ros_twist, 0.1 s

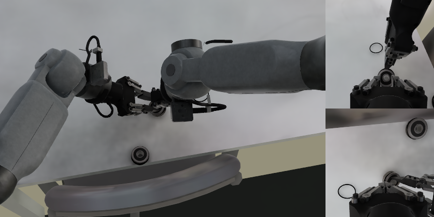R 544 -69 32, 22 8 -97, 7 99 10, 1. L 549 -43 33, -4 -68 -73, -100 8 -2, 26. Camera 118 17 1083, 37 -7 -93, -18 -98 0

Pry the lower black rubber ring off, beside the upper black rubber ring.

right_twist: {linear: {x: 0.001, y: 0.007, z: 0.008}, angular: {x: -0.15, y: 0.02, z: 0.00}}
right_gripper: {position: 0.000}
left_twist: {linear: {x: 0.000, y: 0.000, z: 0.000}, angular: {x: 0.00, y: 0.00, z: 0.00}}
left_gripper: {position: 0.025}
